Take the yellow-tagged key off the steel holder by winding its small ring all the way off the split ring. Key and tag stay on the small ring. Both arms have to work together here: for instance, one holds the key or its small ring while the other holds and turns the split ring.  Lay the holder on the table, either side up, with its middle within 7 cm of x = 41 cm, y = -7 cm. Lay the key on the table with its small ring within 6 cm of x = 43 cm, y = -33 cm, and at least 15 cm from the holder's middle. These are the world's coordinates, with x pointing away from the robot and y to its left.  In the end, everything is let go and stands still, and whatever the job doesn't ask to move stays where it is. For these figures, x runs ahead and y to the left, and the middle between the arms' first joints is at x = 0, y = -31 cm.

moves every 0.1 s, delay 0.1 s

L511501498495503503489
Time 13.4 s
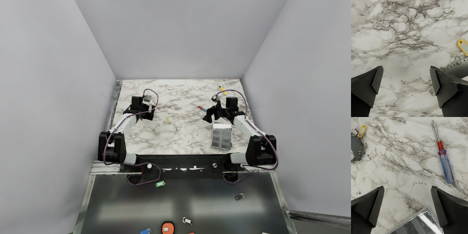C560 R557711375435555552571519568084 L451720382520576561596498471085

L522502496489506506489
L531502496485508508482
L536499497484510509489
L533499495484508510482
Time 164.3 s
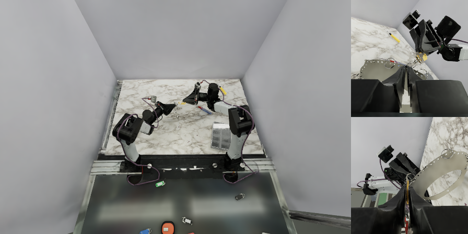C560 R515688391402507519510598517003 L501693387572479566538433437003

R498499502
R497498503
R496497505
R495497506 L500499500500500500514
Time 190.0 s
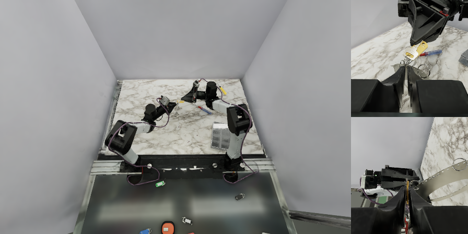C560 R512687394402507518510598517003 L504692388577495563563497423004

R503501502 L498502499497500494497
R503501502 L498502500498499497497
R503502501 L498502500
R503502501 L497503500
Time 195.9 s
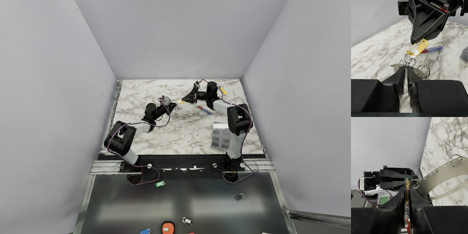C560 R514689394402509519511598514003 L504693388578501563563502422003

R504491496503499501498 L499495500508498519497
R503491496503499501498 L498495500508499518497
R503492496503499501498 L498495500508498518498
R503491495503499501498 L498495500508498517498
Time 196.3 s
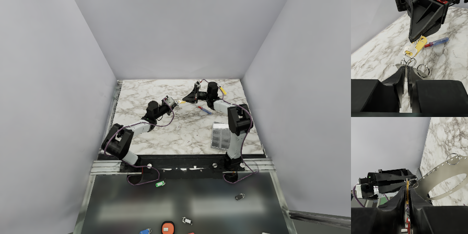C560 R515689394402509519512598513003 L505693387577510563561516423003

R503491495504498501498 L498495500508498516498
R502491495504498501498 L497495501507498514498
R501490495504498501498 L497494501506498512498
R501490495504498501498 L496494501505499509498
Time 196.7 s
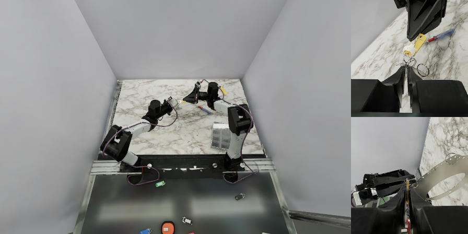C560 R516689394402509520512598513003 L506693387575516564559528424003

R500490494503498501498 L496494500504499506498
R500490494503498501498 L496494500503499504498
R500491495502498501498 L496495500502498503498
R500493496 L496496500501498503498
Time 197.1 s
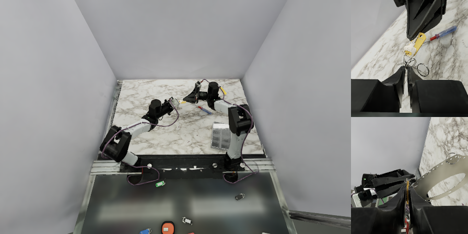C560 R516688394402509520512598515003 L506692387575517564557533425003

R500496497 L496499500500498503498
R499498498 L496501501
L497502502
L497502502
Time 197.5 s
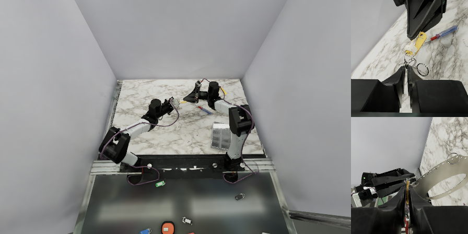C560 R516687393402508519511598516003 L505691387574518564556535425003

L497502502
L497502502
L498502502
L498502502
L498502502
L498502502
L498502502
L498502501499499498498
R500500500 L498502502498499496498
L498502501497500493498
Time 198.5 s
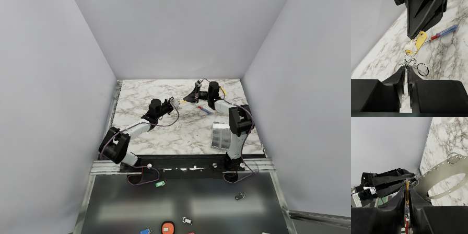C560 R516687393402508519511598516003 L505691387574519565557535425003

L498502501496500490498
L498503501494500487498
R500501500 L498503501494501485498
R500502501 L498504502493501483498
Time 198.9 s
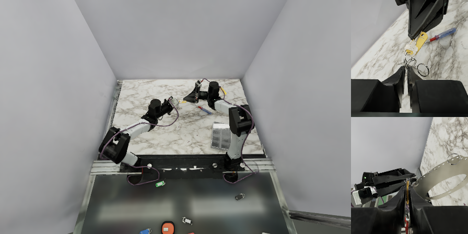C560 R516687393402508519511598516003 L505691387574517565559529425003

R500502501 L498504502493502482498
R501502501 L497504501492501481498
R501502501 L497504501492501481498
R501502501 L497504501493501481498
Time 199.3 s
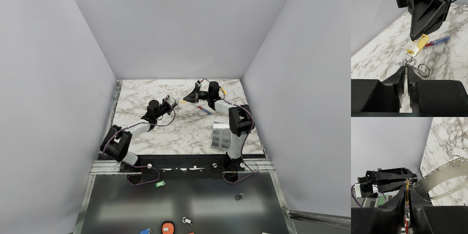C560 R516687393402508519511598516003 L505692387576511564562516423003

R501502501 L496504501493501482498
R501502501 L496503501493501483498
R501503501 L496503501493501484498
R501503501 L495503501494501486498
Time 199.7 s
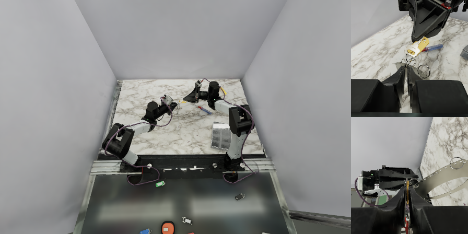C560 R516687393402508519511598516003 L506692387578504563563502422003

R501503501 L495503500496500488498
R501502501 L495503500497500491498
R500502501 L494503500499500494498
R500502501 L494503501499500495498
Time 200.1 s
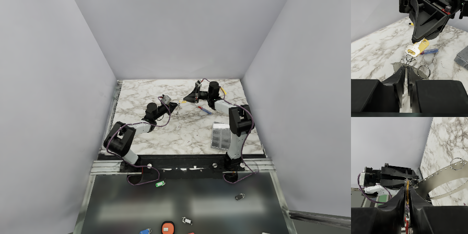C560 R516687393402507519511598516003 L506692387578500563563493422003

R500503501 L494503501500500496498
R500502502 L494503501500500497498
R501503502 L494503501
R501502502 L494502501
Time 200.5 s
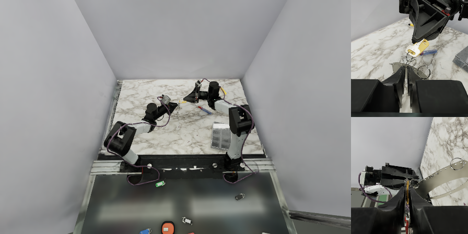C560 R516687393402507519511598516003 L506692387578499563562491422003

R500501502 L494501502
L494501502
R501501502 L494501502
R500501502 L495501502
R499501502 L495501502502500498498
R498500502 L496501502503500498498
R497500502 L496501501503500497498
R496500502 L497501501504500497498
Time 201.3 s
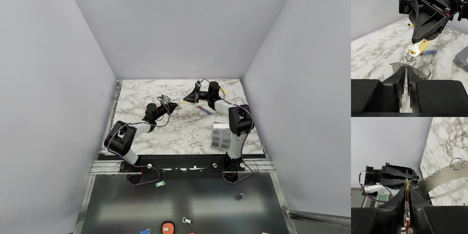C560 R516687393402507518511598516003 L506692387578499563562491422003

R495500503 L498501501504500498498
R495500503 L498500501504500498498
R494500502 L499500500504500498498
R493499502 L499500499505500498498
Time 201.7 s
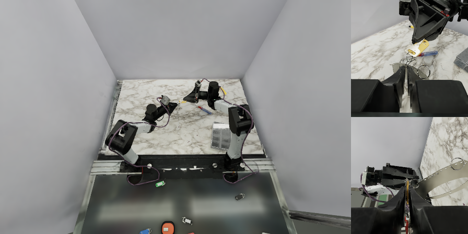C560 R516687393402507518511598516003 L506693387578496563562492422003

R493500502 L500500499505500498498
R493500502 L500500499504500499498
R493500501 L500501498503501499498
R494500500 L500501498
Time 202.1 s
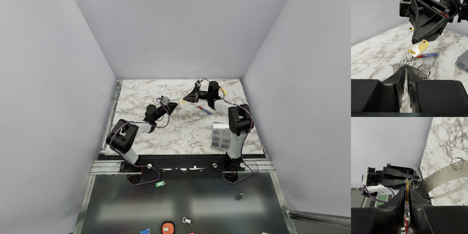C560 R516687394402507518510598517003 L506692388577494563563493423003

R494500500 L500500498
R494500501
R495500501
R495500501 L501500498
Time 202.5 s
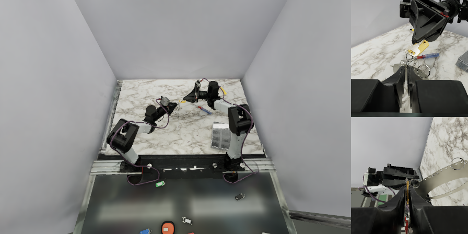C560 R515687394402507518510598517003 L505692388577492563563494423003

R497500500 L502501498
R498501499 L503501497
R498501499 L504501497
R498501499 L504501497
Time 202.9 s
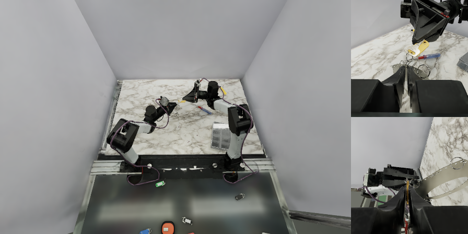C560 R515687394402507519511598517003 L505692388577492564564495423003

L503501497
L503501497
L503501497
L503501497
L503501498
L502501498
L502501498
L502501498
L502500498
L502500499
hold
L501500499500500500514
L501500499500500500507
L500500499499500500505
L500496501
R501501497 L500493502
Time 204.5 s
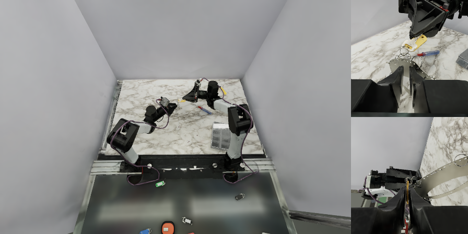C560 R515687395402507520511598517003 L505695387577495563563494422009

R501501497 L499491502503499498500
R500501497 L499491502503499498500
R500501497 L500491502503499499500
R500501497 L500491502503499499500
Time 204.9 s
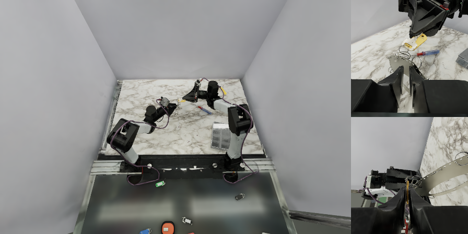C560 R515687395402507520511598517003 L505695387577495563563494422009

R501501498 L499492501503499499500
R501501498 L498492500
R500501498 L496492498
R500501497 L494494496
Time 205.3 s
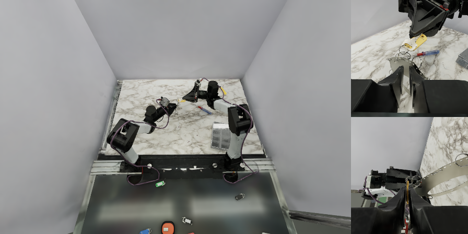C560 R515687395402507520511598517003 L505695387577495563563494422009

R500501498 L492494495
R500501498 L490495493
R500500498 L491492493504497501500
R500498499 L491491492505495503500
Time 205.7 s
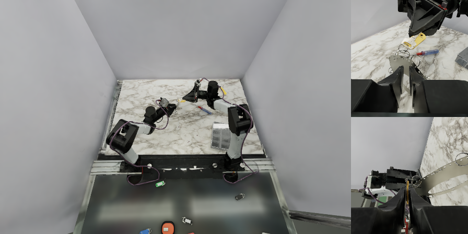C560 R515687395402507520511598517003 L504695386577494563563494422009

R501496499 L493488495508491507500
R501493499 L494489498509487510500
R500489499 L498493498509483514500
R500485499 L498498499508480517500
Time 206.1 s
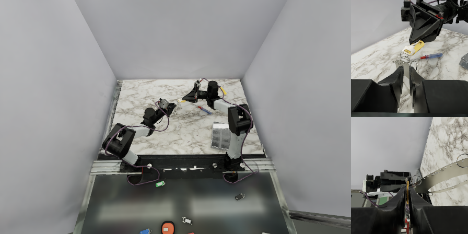C560 R515687394402508519511598515003 L503689384574490567568503426009

R500481499 L495499501509477519500
R500476500503500501498 L493498504510475520500
R500471500505500501498 L491495506511474520500
R500467500506500502498 L491491507512473520500
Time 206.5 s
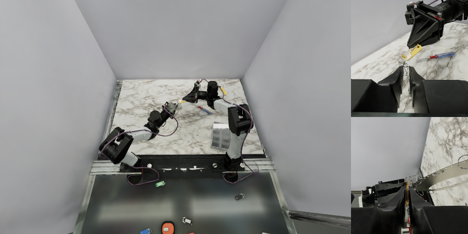C560 R515687394402510519512599512003 L506687382563493577577520439009

R500467500505500502498 L491484508513473519500
R500469500505500501498 L491482508514474519500
R500471500504500501498 L491485507512475518500
R500473499504500501498 L491490507511477517500
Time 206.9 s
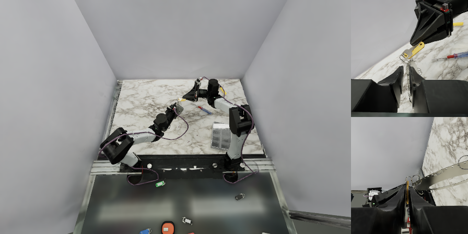C560 R515683394402509519512598513003 L506684382548492587582539459009

R500475499504500501498 L492489506510480514500
R500476499504500501498 L493486505510483511500
R500477500505500501498 L494486504508487507500
R500478499505500501498 L496487503506492503500
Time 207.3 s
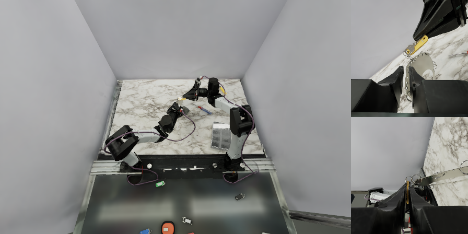C560 R515681394402509519512599512003 L505683383534491594580554475009

R500479499505501501498 L497489502504495501500
R500480499505501502498 L500490502502497500500
R500480500506501502498 L501492502
R500481500506501502498 L502493502
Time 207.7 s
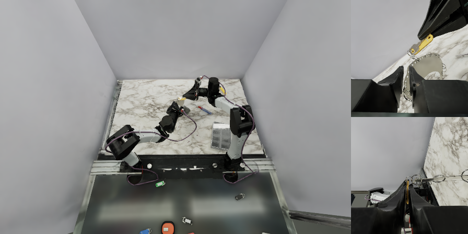C560 R515680394402510519512599512003 L503682383530489595580556481009

R500483500505501501498 L502495501
R500486501504500501498 L502499500
R500491502503500501498 L502501500
R500498502 L501502500
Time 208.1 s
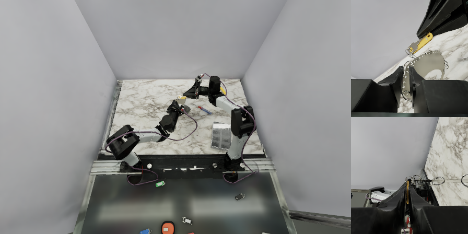C560 R515676394402508519511598516003 L504680384529488595581556483009

R500504501 L501503500
R500504501 L500503500
R500504501 L500503500
R500504501 L500503500
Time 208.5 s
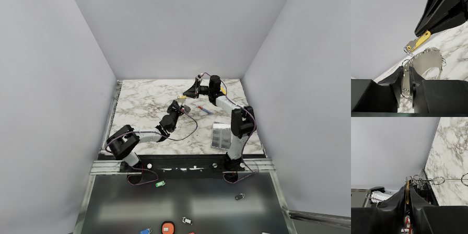C560 R515675394402507519511598517003 L504679384529488595581556483009

R500504501 L500502500
R500504500 L500502500
R500504500 L500502500
R500504500
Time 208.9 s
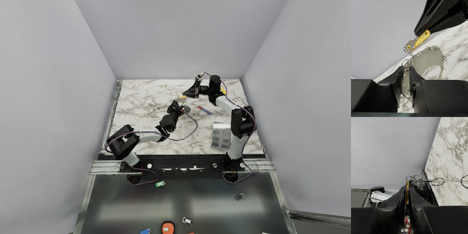C560 R515675394402507520510598518003 L504680384529488595581556483009

R500505500
R500505500
R500504500
R500505500
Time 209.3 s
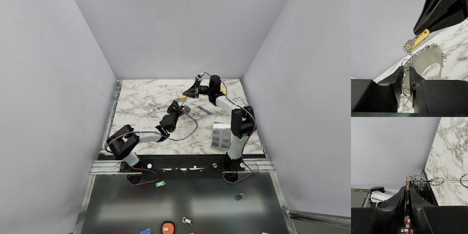C560 R515675394402507520510598518003 L504680384529488595581557482009

R500505500
R500504500
R500504500
R499504500
R500504500
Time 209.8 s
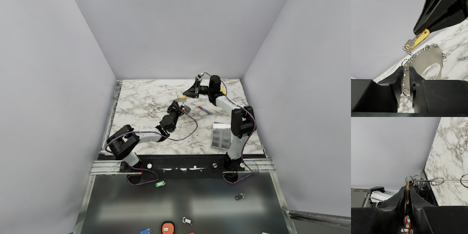C560 R515675394402507520510598518003 L504680384529488595581557482009

R500503500
R500502500
hold
hold
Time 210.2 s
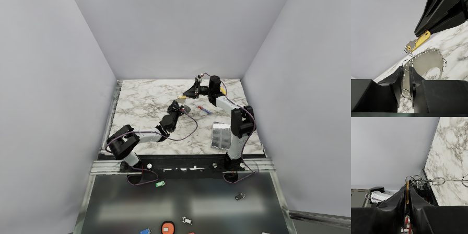C560 R515676394402507519511598517003 L504680384529488595581557482009

hold
L500500498
L499500496
L498499493
L497497490
L495493487
